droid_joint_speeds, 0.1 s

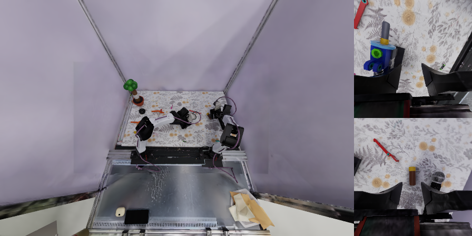R joints -19 90 52 -12 -31 -30, 379 -357 86, 70 31 -65, 40 -92 -1, 60. L joints -53 113 86 -32 11 17, 267 -78 80, 16 -52 -84, -96 -29 0, 60. Camera -175 -4 972, 50 0 -87, 1 -100 0

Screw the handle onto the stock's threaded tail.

[0.00, 0.09, -0.02, 0.05, 0.01, 0.01, 0.32, 0.00, 0.00, 0.00, 0.00, 0.00, 0.00, 0.31]
